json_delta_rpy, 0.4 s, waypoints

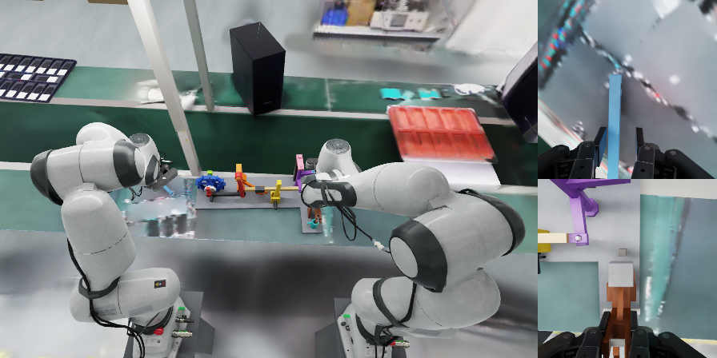R 412 -192 162, 1 -1 -100, 6 -100 1, 24. L 531 493 38, 8 10 -99, -78 63 0, 34. Camera -132 6 1185, 53 0 -85, 4 -100 2

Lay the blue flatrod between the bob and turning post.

{"right": {"position": {"x": 0.0, "y": 0.1, "z": -4.0}, "rotation": {"roll": 0.3, "pitch": 0.1, "yaw": 0.0}, "grip": 0.00}, "left": {"position": {"x": 13.1, "y": 6.6, "z": -11.6}, "rotation": {"roll": 0.8, "pitch": -0.4, "yaw": -0.1}}}
